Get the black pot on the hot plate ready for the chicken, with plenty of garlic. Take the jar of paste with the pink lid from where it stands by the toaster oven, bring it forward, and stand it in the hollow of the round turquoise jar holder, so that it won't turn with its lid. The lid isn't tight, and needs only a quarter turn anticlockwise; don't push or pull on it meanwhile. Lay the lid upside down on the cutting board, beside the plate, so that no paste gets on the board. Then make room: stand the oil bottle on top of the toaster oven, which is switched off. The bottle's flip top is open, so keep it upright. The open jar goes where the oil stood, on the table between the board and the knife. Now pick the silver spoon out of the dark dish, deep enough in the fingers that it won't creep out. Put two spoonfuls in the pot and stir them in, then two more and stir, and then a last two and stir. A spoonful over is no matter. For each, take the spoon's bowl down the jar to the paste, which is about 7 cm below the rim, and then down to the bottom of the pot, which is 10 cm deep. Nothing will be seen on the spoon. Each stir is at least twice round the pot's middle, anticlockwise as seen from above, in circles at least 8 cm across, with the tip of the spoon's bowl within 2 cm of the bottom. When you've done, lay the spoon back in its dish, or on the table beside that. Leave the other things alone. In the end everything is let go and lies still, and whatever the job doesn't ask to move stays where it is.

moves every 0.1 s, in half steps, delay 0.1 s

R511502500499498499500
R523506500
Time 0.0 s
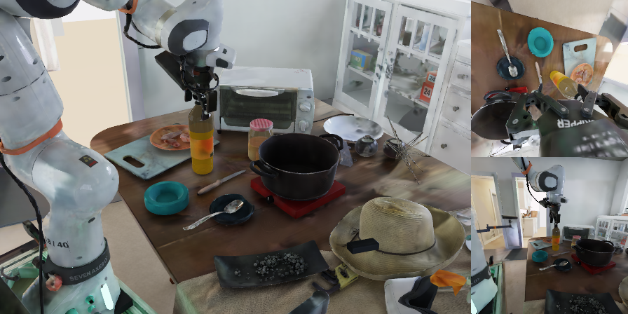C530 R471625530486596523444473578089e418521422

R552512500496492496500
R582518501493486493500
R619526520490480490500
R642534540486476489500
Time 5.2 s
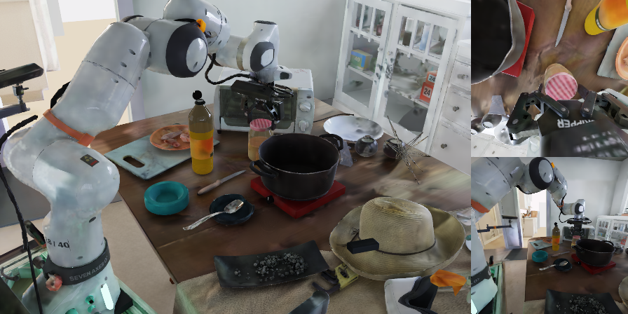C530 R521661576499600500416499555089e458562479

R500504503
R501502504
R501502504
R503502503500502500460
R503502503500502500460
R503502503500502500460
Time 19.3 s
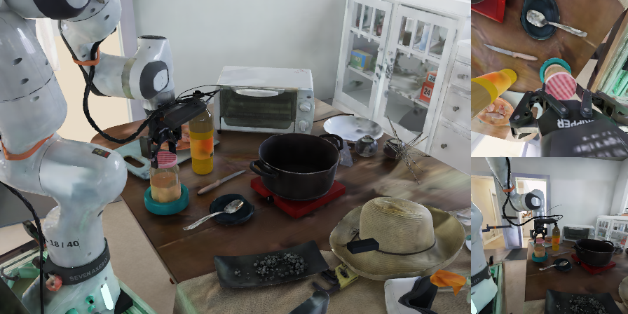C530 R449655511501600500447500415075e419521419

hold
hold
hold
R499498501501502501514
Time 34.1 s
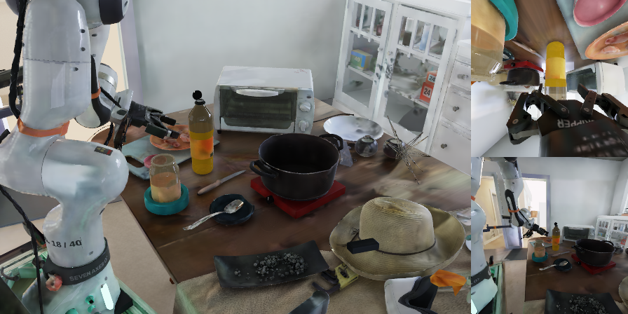C530 R456650554586547519479500598089e421532462

R497492497
R497498497
R497500497
R499502499
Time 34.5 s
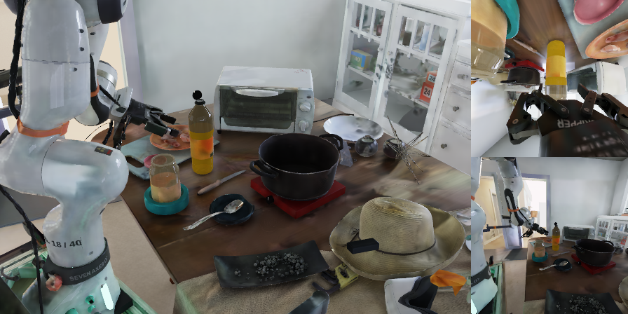C530 R456649554586547519479500598089e420532461

hold
hold
R501502499
hold
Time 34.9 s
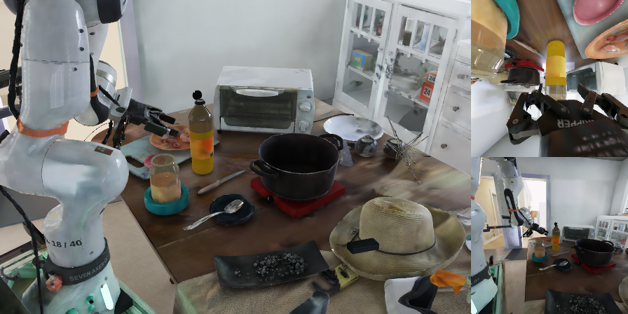C530 R456649554586547519479500598089e420532461

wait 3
R506502500
R511502503
R526502505
R536502509
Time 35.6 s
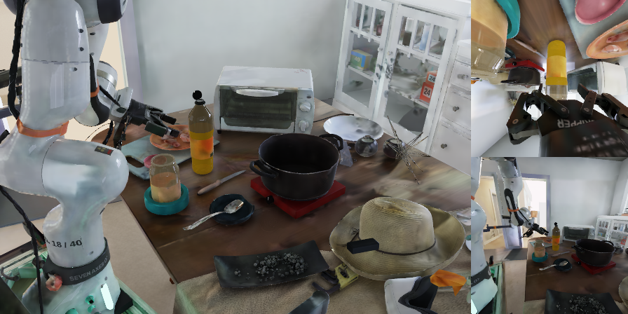C530 R457649553587547518479501598089e421532461

R553502515
R564502523
R573504528
R577504532501494504500
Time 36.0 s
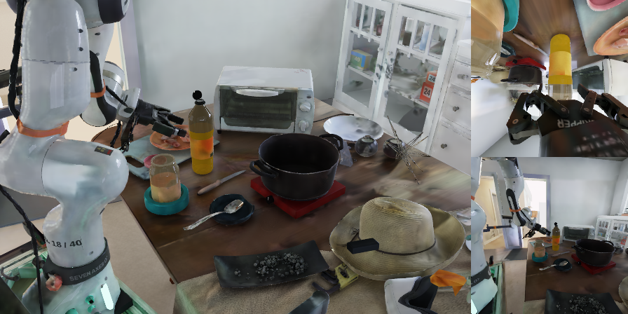C530 R465649553588546516481501598089e422532461

R567504534501494504500
R559506534501494504500
R542508532501494504500
R532510528501496504500
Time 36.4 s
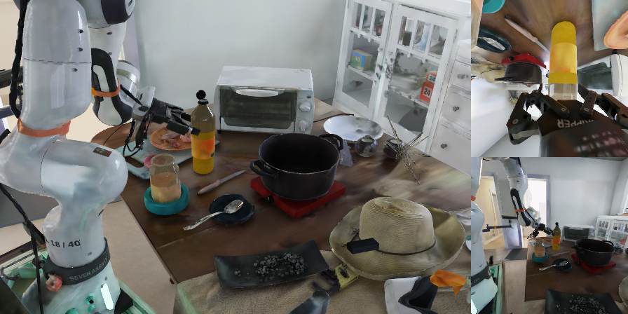C530 R474648555587546517481501598089e424532461

R520512525500496503500
R515512525500494503500
R510514524500494503500
R510514524501494504500
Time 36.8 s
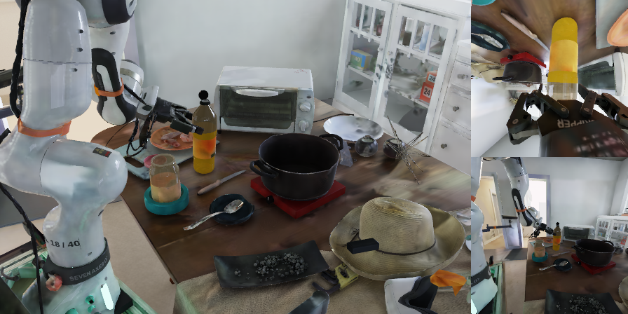C530 R475648555587546517481501598089e425532461

R510514524500496506500
R509514522500496506500
R510512518
R507510513
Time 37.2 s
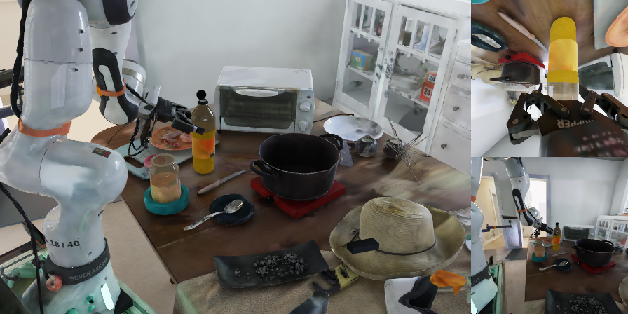C530 R477649557586547518479500598089e426533462

R502508507
R496504504
R492500503
R493496502
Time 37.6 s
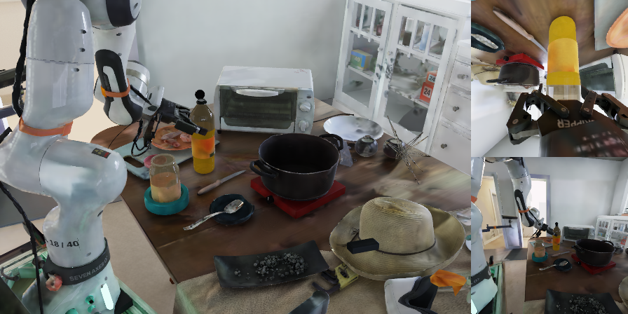C530 R477650558586548518479500598089e427533463

R494496500
R499496499
R500496497
R501496496
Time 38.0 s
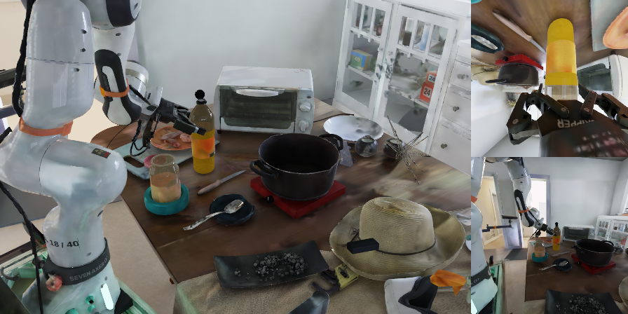C530 R476650558586548519479500598089e427533463

R501496496
R501496496
R500496497
R500496497
R500496497500500497460
R500496497500500497460
R500496497500500497460
R501496496500500497460
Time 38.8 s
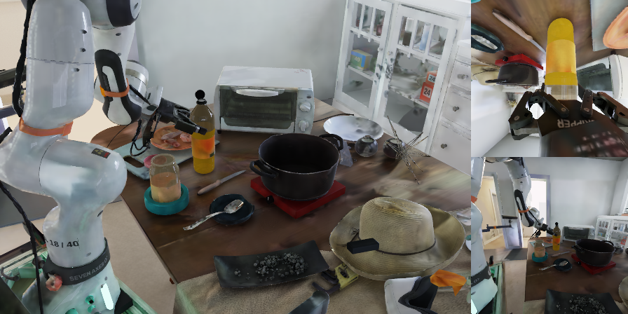C530 R476650558586548519479500598078e427533463

R501496496500500497460
R501498496500500497460
R501488496
R501480496
R501456496
R503432497
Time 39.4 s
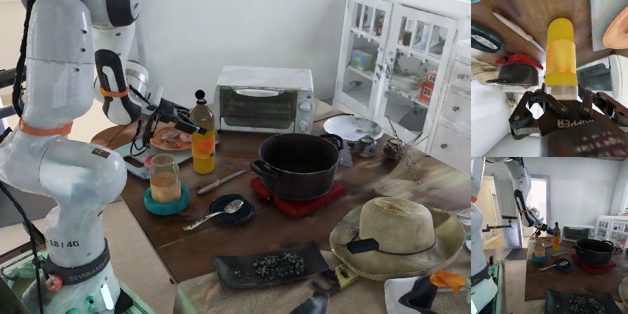C530 R476650559586548519478501598078e426533461

R506394506501498499490
R510362513
R519336532503492500490
R526324550501486501490
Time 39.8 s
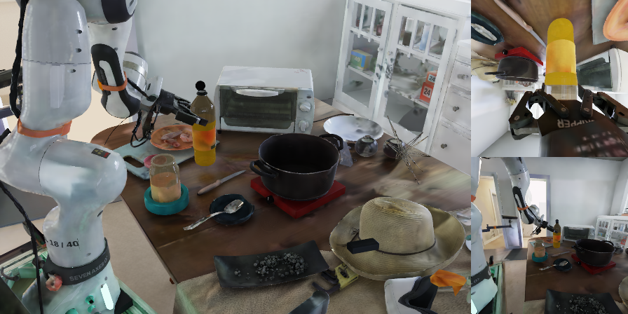C530 R478638560586547519478502597078e425530457

R540330577503476503490
R550342598503472503490
R562356618503468503490
R569366633503464503490
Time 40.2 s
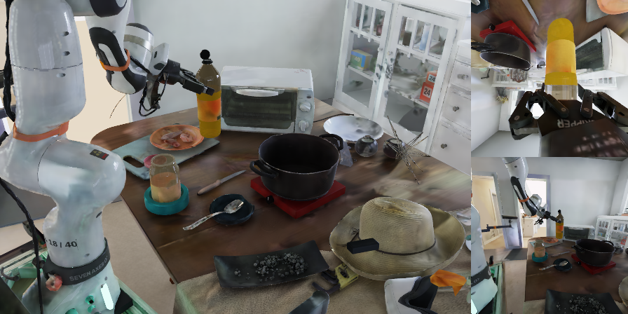C530 R483617571583547529466502594078e425527450

R574374648503462503490
R577378660503460500490
R578390672503460500490
R579400684503460500490
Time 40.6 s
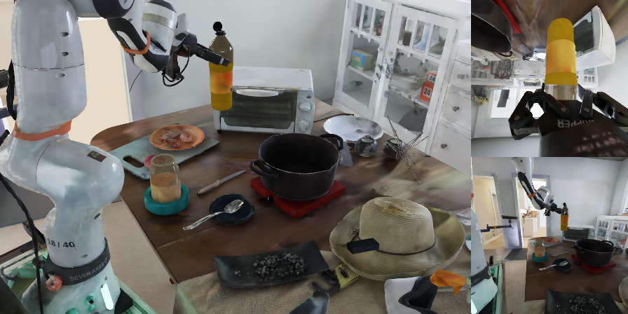C530 R493600588576548543450502586078e430529452

R579412689503460503490
R580420696504460501490
R577432697506462503490
R576440695507462501490
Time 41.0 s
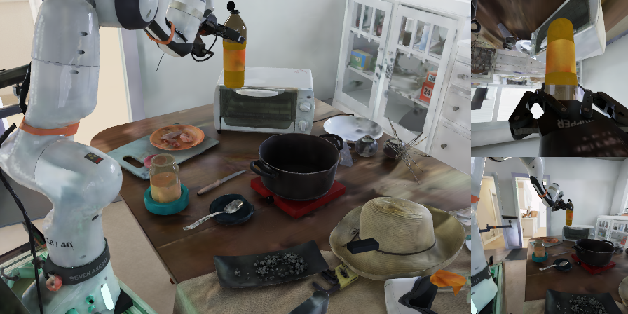C530 R505590612566551556434503575078e440539465

R566464680508466500490
R561484664511468500490
R548508626511476500490
R534524594513482501490
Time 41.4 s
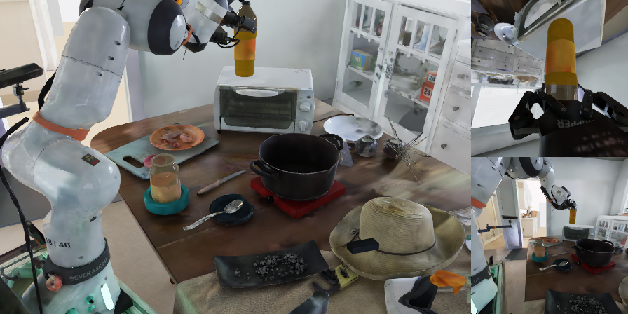C530 R512592629558552563425504566078e448551475

R523516566511488500490
R511502546511492500490
R503480534513494498490
R499466527513494498490
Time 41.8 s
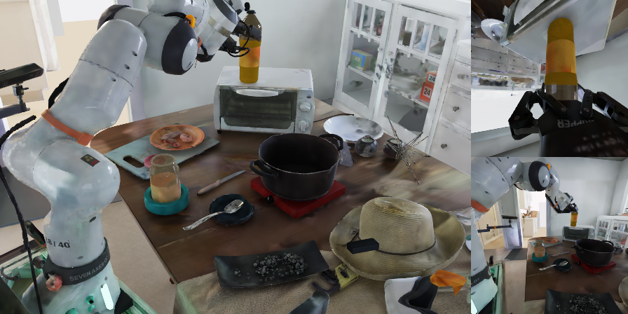C530 R515599634556552565424502564078e452560480

R496466524510494498490
R496466524510494498490
R496468524510494498490
R498470523510494498490
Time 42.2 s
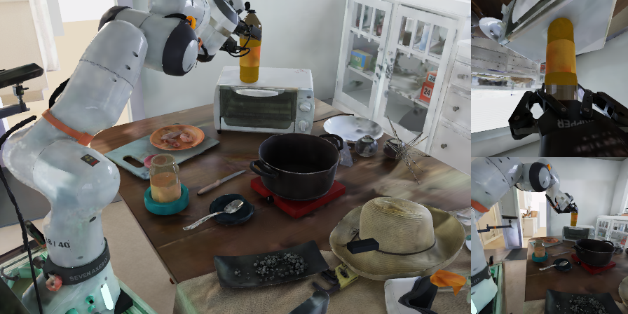C530 R515597635556551566423502564078e452561481

R498474520507496498490
R499484513506498500490
R497492509
R496498504
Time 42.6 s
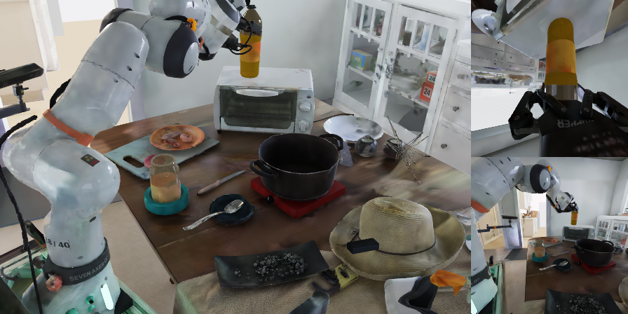C530 R515594637555548568422500563078e453562482

R497502503
hold
hold
hold
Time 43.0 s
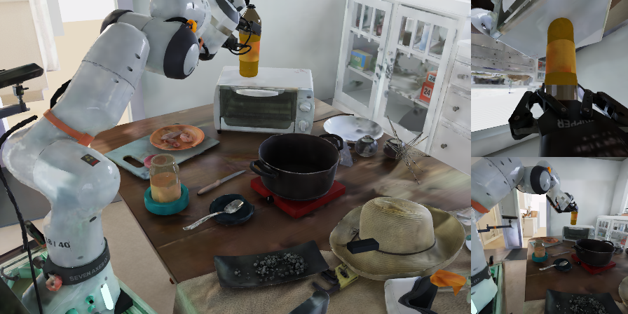C530 R514595638554548569422499562078e453562482

R501500496
R501500496
R501500496
R501500496
R501500496
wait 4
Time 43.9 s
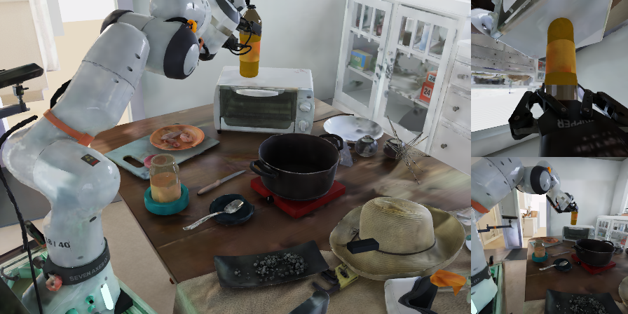C530 R515595638555548568422500563078e452562482

hold
R499502499
R499504499
R499510499
R497516500
R499524501499500499490
R497528503
R497528503
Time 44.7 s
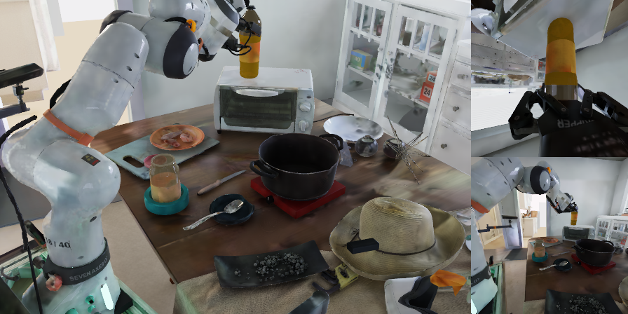C530 R514597638555549568422501563078e452563483

R497524503
R499518501
R500512503
R500508503
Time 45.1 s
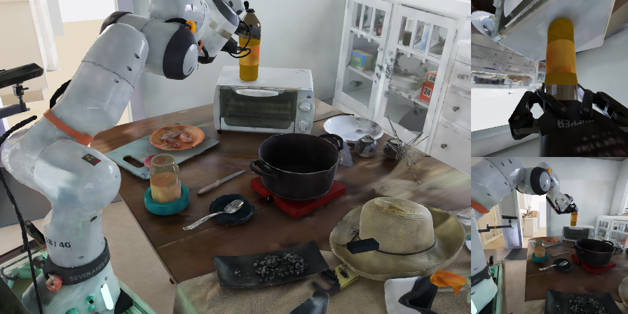C530 R514598638555549567422502563078e452563483

R499508501
R499508501
R499508501
R500506500
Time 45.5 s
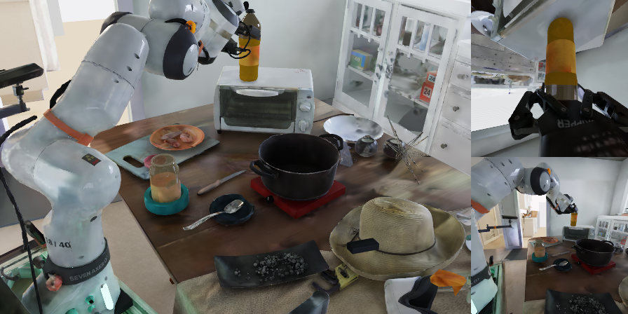C530 R514599638555548568422501563078e452563483

R500504500
R500504500
R500504500
R500504500
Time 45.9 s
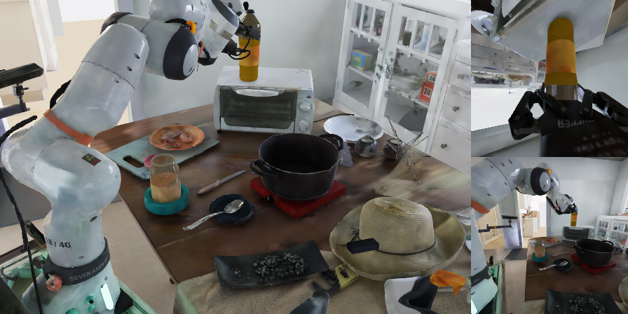C530 R514599638555548568422501563078e452563483

R500504500
R500504500
R500504500
R500504500
R500504500
R500504500500500500514
R500504500500500500511
R500504500500500500511
R501506499499500501506
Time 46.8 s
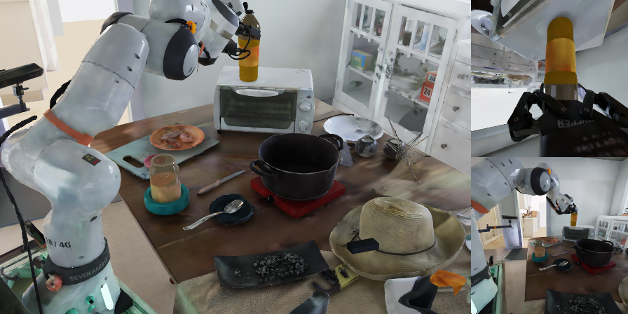C530 R514598638555548569422501562089e452563483

R498502493
R494498486
R478486471
R465476455
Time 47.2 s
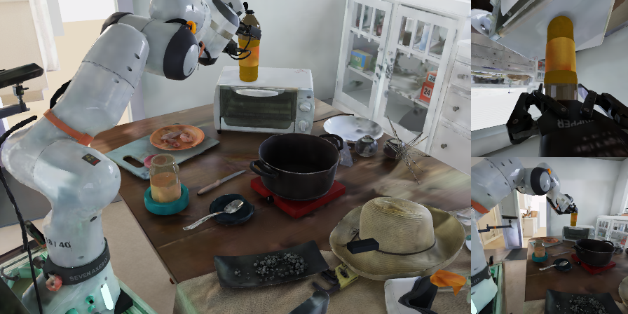C530 R514598638555547569422500562089e452561482

R443468420494502503500
R427464388490502504500
R416494353480504512500
R415526326472504518500
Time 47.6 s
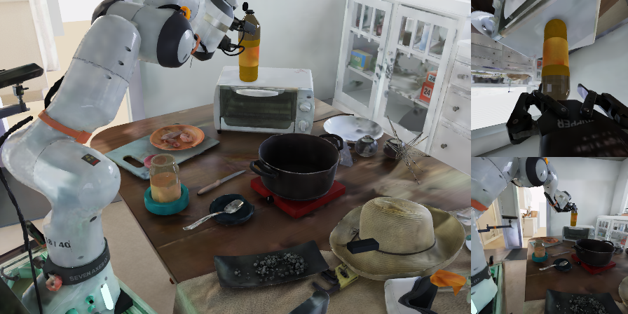C530 R505592629553549569421499562089e448549473

R410562300464506526500
R408584284460506530500
R404594271454506531500
R402596264451506531500
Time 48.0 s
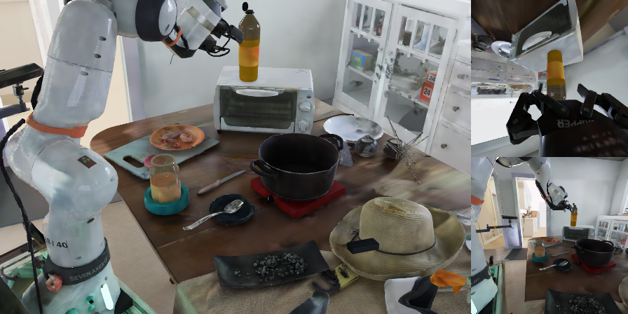C530 R494599609546564562422496563089e441536460

R402594261451506531500
R402590261450506529500
R403588263451504528500
R403584266452504526500
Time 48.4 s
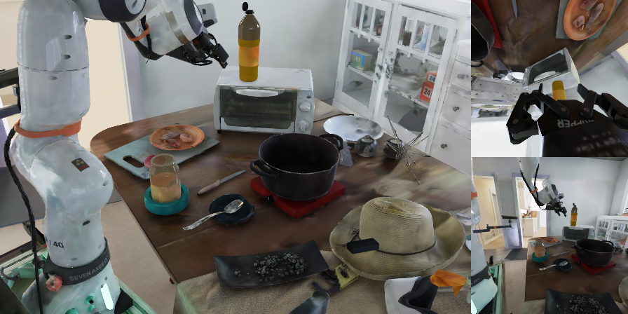C530 R481612581534582546424495565089e430526444

R404582269454502528500
R402578273455502529500
R398574280457502531500
R398570286460500533500
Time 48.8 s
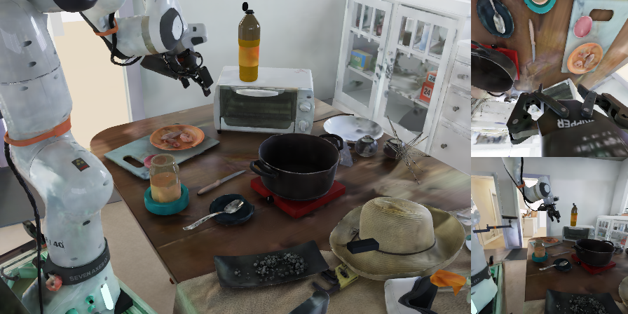C530 R467626548520595523427499568089e416522429

R401564300464500532500
R406560315467498532500
R416548345472498526500
R425540367476498525500
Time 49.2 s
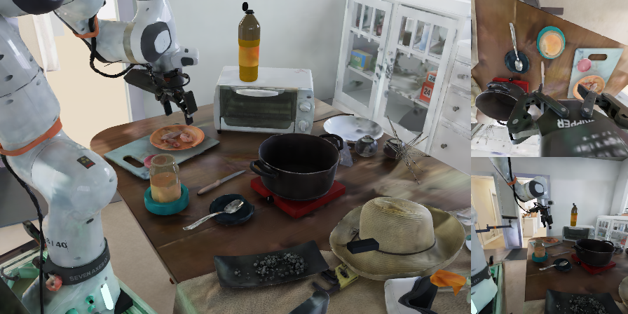C530 R456635523508599507428501570089e409521419

R437526401483498520500
R449518426486496517500
R461508451493496513500
R468500470495496511500
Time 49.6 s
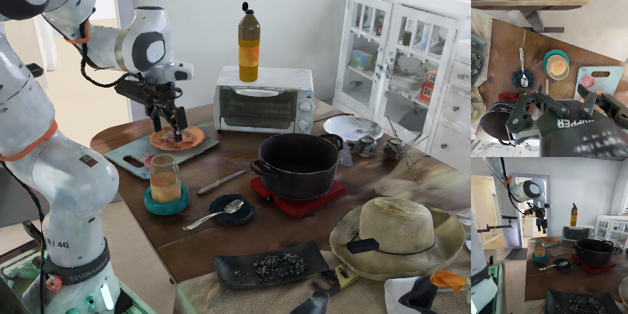C530 R452639514504600501429502570089e407522414

R473498482496496510500
R474496486497496509500
R476496488499496510500
R476496488499496510500
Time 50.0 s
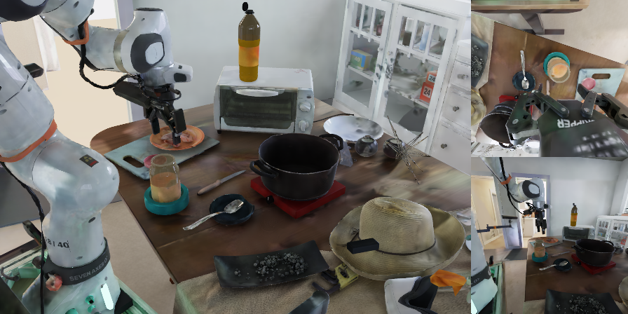C530 R451639513502600500428501570089e406522413

R480494489499496507500
R487496493
R493498496
hold
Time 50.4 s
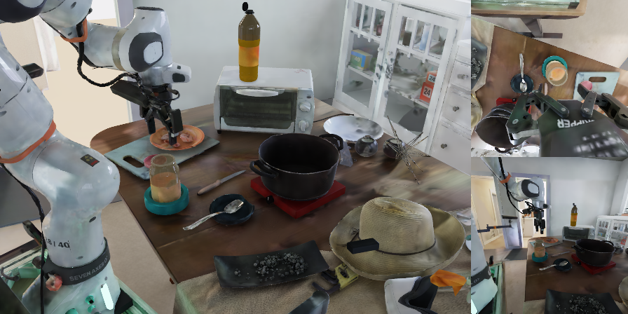C530 R449638511500600500427500568089e406522412

hold
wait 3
R501508501
R500514503
R501532504
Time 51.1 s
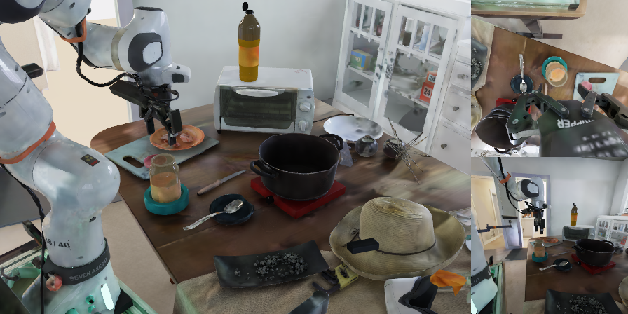C530 R449639511499600500427500569089e406522412

R502550507499500499500
R502570513
R502584516
R503588517
